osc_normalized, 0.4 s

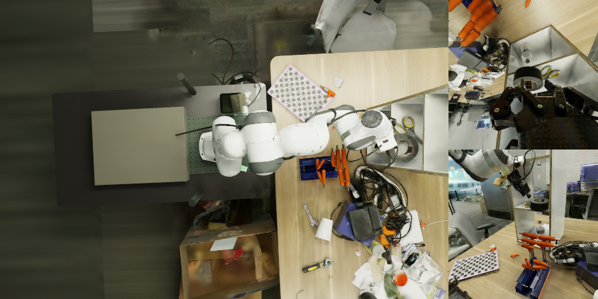R 696 29 416, 51 -19 -84, 42 91 5, 55. Camera 44 -2 1996, -4 -1 -100, 100 -1 -4

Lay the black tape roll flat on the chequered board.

[0.130, 0.001, -0.036, 0.027, -0.036, 0.260, -0.37]
